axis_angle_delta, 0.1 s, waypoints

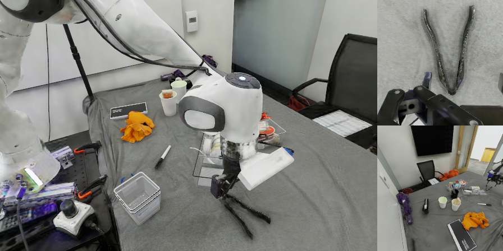R 525 -411 83, 0 -3 -100, -100 -9 0, 84. Camera 257 -740 610, 33 76 -56, 90 -44 -7

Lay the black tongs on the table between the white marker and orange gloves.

position: 1.5 -1.0 -5.0; rotation: 0.54 0.14 0.83 3.0
